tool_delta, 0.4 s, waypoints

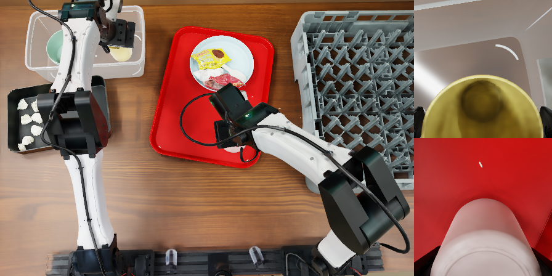R 74 848 299, -4 96 28, 99 0 16, 64. L -251 830 575, 5 91 42, 100 -1 -9, 88. Camera 914, 0 95 32, 100 0 0

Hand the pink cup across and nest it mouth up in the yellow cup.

R527494417530508508459 L507511414475510486501
